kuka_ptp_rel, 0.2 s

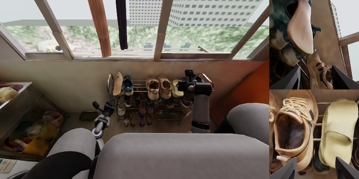R joints 13 8 14 -141 -15 75 -30, 539 -288 177, 77 1 -64, 1 -100 0, 49. L joints 47 -4 21 -135 65 37 -20, 447 206 120, 97 -23 2, -10 -34 94, 39. Torso joints 663. Base. Camera 66 59 621, 69 0 -72, 0 -100 1

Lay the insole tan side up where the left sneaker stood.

R: PTP_REL {A1 0.01, A2 0.00, A3 0.00, A4 0.00, A5 -0.08, A6 -0.01, A7 -0.15}
R: GRIP(49.9)
L: PTP_REL {A1 -0.42, A2 1.10, A3 -0.18, A4 1.38, A5 5.23, A6 -0.58, A7 2.29}
L: GRIP(37.1)
